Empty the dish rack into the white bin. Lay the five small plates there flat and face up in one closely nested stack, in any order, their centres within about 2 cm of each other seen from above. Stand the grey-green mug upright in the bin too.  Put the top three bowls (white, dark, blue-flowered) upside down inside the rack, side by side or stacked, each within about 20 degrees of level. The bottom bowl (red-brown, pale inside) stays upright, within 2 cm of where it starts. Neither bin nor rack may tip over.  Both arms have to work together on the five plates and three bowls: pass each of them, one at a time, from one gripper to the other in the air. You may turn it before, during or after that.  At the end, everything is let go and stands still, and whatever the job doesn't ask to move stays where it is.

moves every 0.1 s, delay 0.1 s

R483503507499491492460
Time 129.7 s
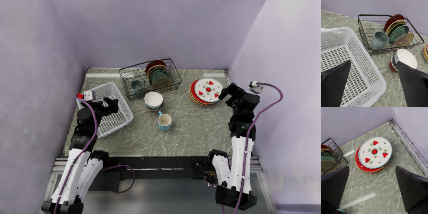C559 R589660370524524594591529469091 L434674365513515598595468493092

R466505515499481484460
R450507521499473476468
R446505524502471472495
R445502524506471469500 L510500512498505505460
R446499523510472469500 L520500524496509511460
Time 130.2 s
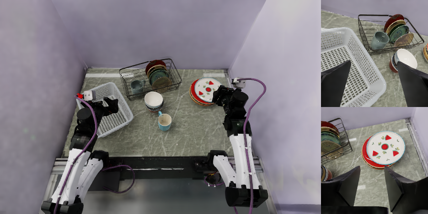C559 R570667376498527596600507500049 L434674365513516598595468493080

R445498522513472469500 L528497535495513516460
R444495521516473470500 L534486539499517518480
R440493520519472471500 L534474540504518517485
R436494518520472472500 L535472540506519517495
R434494515522471473500 L537471540508521516500
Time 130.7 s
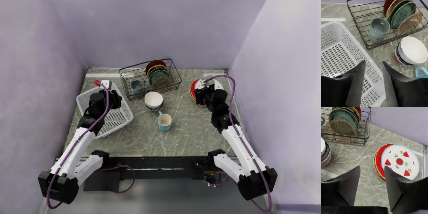C559 R546673382469525592588472537049 L445682379524537590597485480035

R431494513524471474500 L539476542507522516500
R429494509526471476500 L541482542507522516500
R427494506527470477500 L543485542507523516500
R426494502529470479500 L545488542507523515500
R425493500531470481500 L545489542507524515500
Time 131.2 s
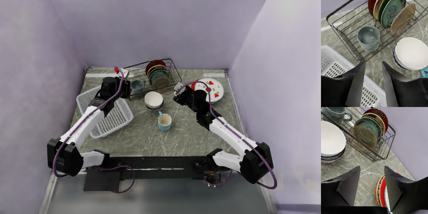C559 R518680384443523579555439557049 L458684394537545581590503457035

R424493496532470483500 L546494542507524514500
R424494492533470485500 L547499541507525514500
R424492488534471488500 L548507539506525513500
R424488485535471490500 L549512538505525513500
R424484482537471493500 L549517536505524512500
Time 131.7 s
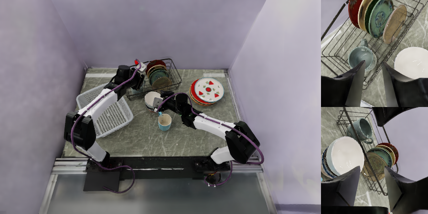C559 R491691380421521558515416552049 L474691411548552571575518436035

R423479480538471495500 L548519535505524511500
R424477476539470498500 L544524533505521509500
R425479472539470500500 L541527533505518506500
R427482468539470502500 L529515521505513503500
R428485464539471503500 L520499511505509501500
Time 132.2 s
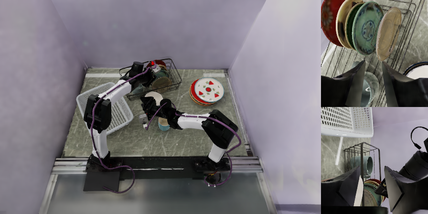C559 R465697372406516531490403520049 L488708424555559559557525422035

R449480472531479505500 L513482505507506499500
R470475482522487506500 L512473505508505497500
R488470492514493507500 L511474505507505497500
R493469498510497508500 L511474505507504497500
R494473500507498507500 L510476504506504497500
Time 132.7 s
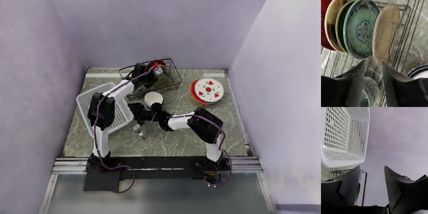C559 R453699365402512516487401497049 L489708425556559558554527420035

R494475501506499506500 L507483502504503498500
R495479501504499505500 L503490500502502498500
R497486500502499503500 L500494500
R499494499 L499495500
R501498499 L498496500
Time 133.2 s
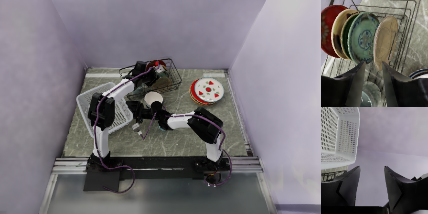C559 R452693365401506515493401492049 L492705425559556558552528419035

L497496500
L497497500
L498497500
L498498500
hold
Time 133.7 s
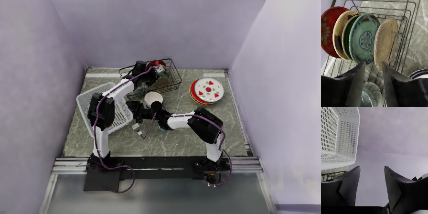C559 R452693365401506515493401492049 L492704425560555558552528420035

hold
L500503499
L500503499
L500502499
R500502500 L499502499
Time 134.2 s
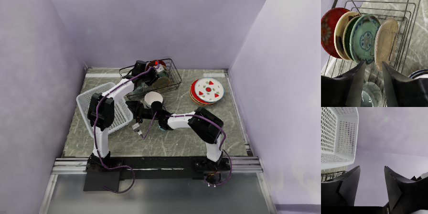C559 R452692365401505515493401491049 L492703425560555558552529420035

R500504500 L499502500
R500504500 L499503499
R500503500 L500502499
R500503500 L500502499
R500503500 L499502499
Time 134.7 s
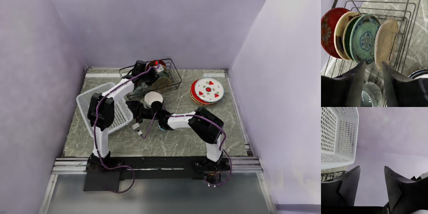C559 R452692365401506515493401492049 L492703425560555558552529420035

R500502500 L499502500
R500502500 L499502499
L500505500
L500507500
L501509502
L502512504500500499500
L504515507
L505520509
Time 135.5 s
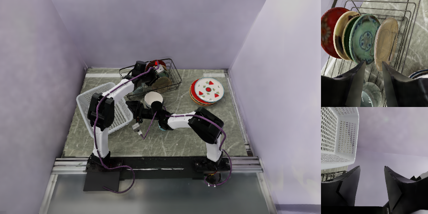C559 R452693365401506515493401492049 L492704426560554559553529420035

L507524511
L508530512
L508534513497500501500
L508530513
L507521513499500500491
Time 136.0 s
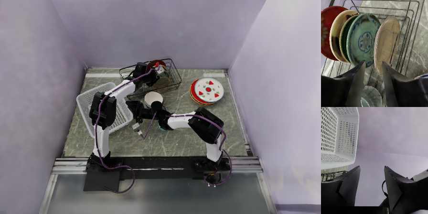C559 R452693365401506515493401492049 L493710428560555558552529420035

L507513513500500500491
L507510512500500499480
L506510510500500500485
L505512508499500500490
L504513508
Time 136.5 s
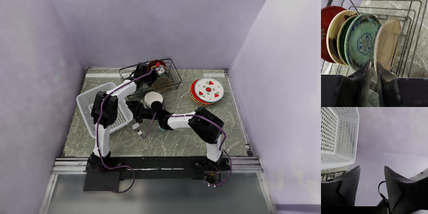C559 R452693365401506515493401492049 L494710429560554559552529420013

L503513508
L503513508
L502512507
L500508504500499501487
L499501502500499500487
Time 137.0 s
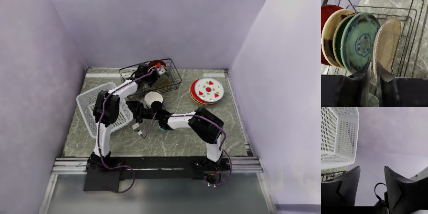C559 R452693365401506515493401492049 L495714430561555557552527419007

L499496502501499500493
L499497501501500500494
L500497501501500500494
L500497501
L500491501
L500485502
L499472502503500501494
L499461503505501501494
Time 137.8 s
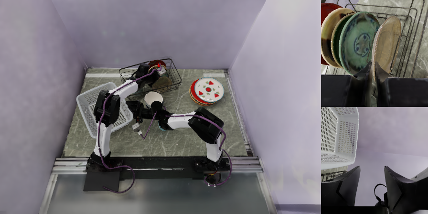C559 R452693365401506515493401492049 L495713431559556558553527420006

L500446503507501500495
L500431502508501500495
L501417498509501499495
L502410491508501499495
L499429489507501500495
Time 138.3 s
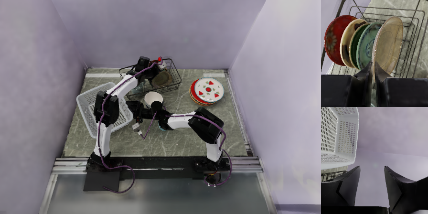C559 R452693365401506515493401492049 L495698434558555561553532421006

L501434478505501500495
L504438468503502500495
L489440469497500498495
L472435474493499496495
L455445478490497494495
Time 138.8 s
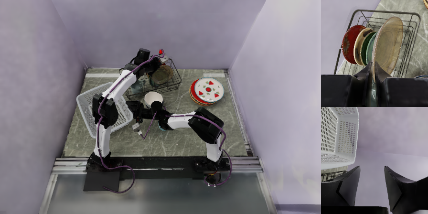C559 R452693365401506515493401492049 L495682429557555561552533421006

L445461478486495492495
L446484477483495492495
L452495472481496491495
L460492469482497489495
L467486468485498487495
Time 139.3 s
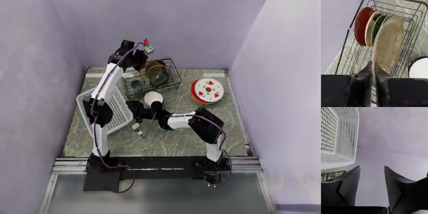C559 R452693365401506515493401492049 L474677427554562557562517423006

L466485465485497486495
L464488463485497485495
L469492464485497485495
L469495463485497484495
L471496462485496483495
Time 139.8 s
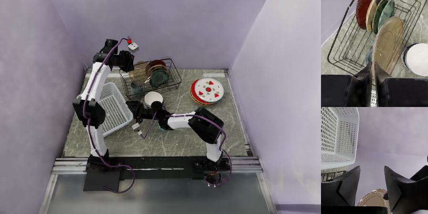C559 R452693365401506515493401492049 L458676421556564553569499428006

L477495463487498484495
L476493462487497482495
L476492461487496481495
L481493462488497482495
L480494460488496481495
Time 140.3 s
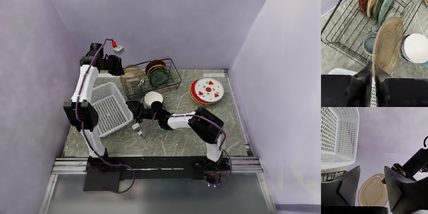C559 R452693365401506515493401492049 L444679414560563550575479437006

L481494458489496479495
L486494460490498480495
L484492460491497479495
L485491461492497479495
L487494458492497479495
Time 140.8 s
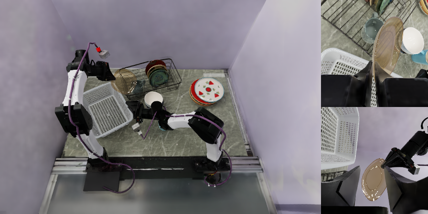C559 R452693365401506515493401492049 L432681405564559550576462448006

L489492460494498481495
L496491463495500483495
L502490466496502485495
L505491468497503486495
L507493470497503487495
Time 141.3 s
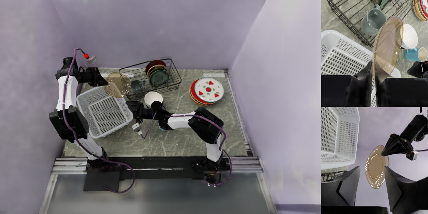C559 R452693365401506515493401492049 L424682398566555552575452455006

L507493471497504488495
L508492473498504489495
L508492474498504489495
L508492474498503489495
L509492474498503489495
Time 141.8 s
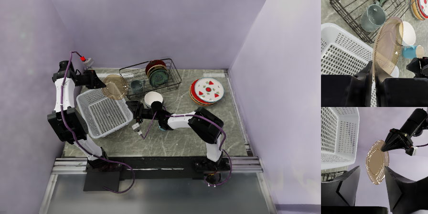C559 R452693365401506515493401492049 L421683395567553552574449457006

L511491476498503490495
L513490478499504490495
L514490480499504490495
L514491481499504490495
L514491481498504490495
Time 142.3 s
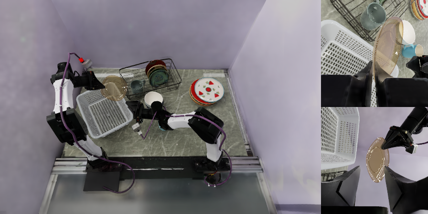C559 R452693365401506515493401492049 L420683394567553552574448457006

L514491481498504491495
L513490484499504492495
L511492489500503493495
L507495494500502494495
L504498498500501496495
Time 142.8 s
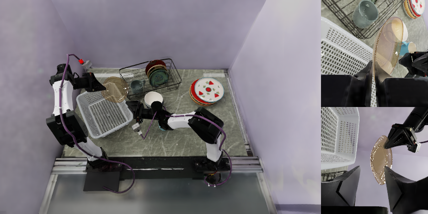C559 R452693365401506515493401492049 L423680389572549550569443456006

hold
L500501502
L499502502
L499502502
L499502502
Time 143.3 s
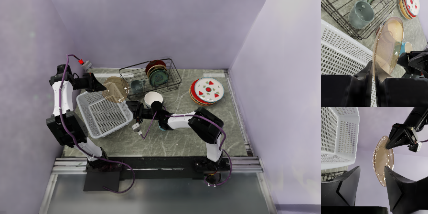C559 R452693365401506515493401492049 L424680389573547550568442455006

L499502502
L499502502
L499502502
L499502502
L499502502
L499502502
L499502501
L499502501
L499502501
L499502501
R497498504500501499500 L499502501
R493496507499501498500 L499502501
R490494511498502496500 L500502500
R486490513497502495500
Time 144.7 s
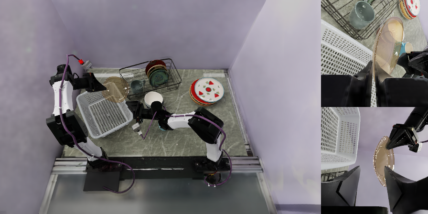C559 R451693366401508515491401493049 L424680389573547549568442455006

R486489517498502497500
R486494519499502497500
R487501520499502497500
R488503521499502497500
R490498519500502499493
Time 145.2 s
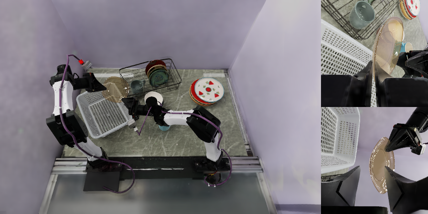C559 R445693370402511515488401495049 L424680389573547549568442455006

R492493519500501500493
R495491517501501500489
R497491515501501500494
R499492511501501500478
R499492508501501500481
